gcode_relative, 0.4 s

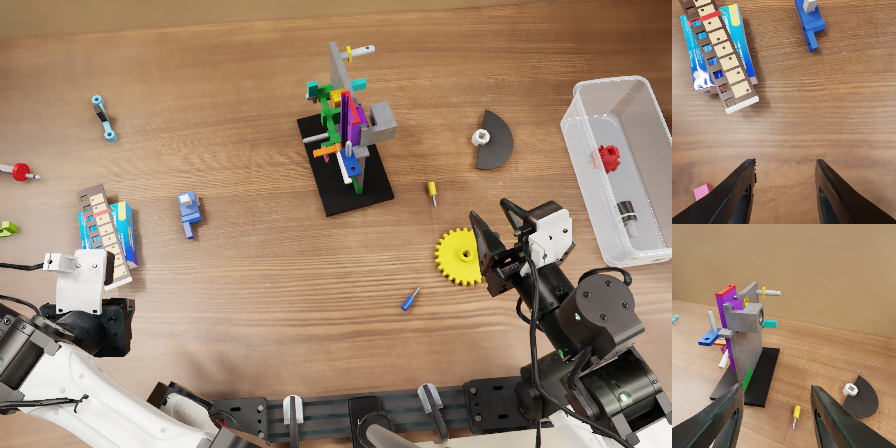R 216 -168 239, 93 34 -13, 35 -94 0, 42. L 156 337 149, 54 -8 -83, -10 -99 3, 37. Camera -41 47 891, 37 -2 -93, -8 -100 -1

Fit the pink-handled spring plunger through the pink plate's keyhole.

T1 G91 G1 X-0.2 Y0.3 Z0.0 A0.0 B0.0 C0.0 S42.6
T2 G91 G1 X-25.4 Y25.5 Z-16.9 A0.6 B3.0 C7.1 S42.4
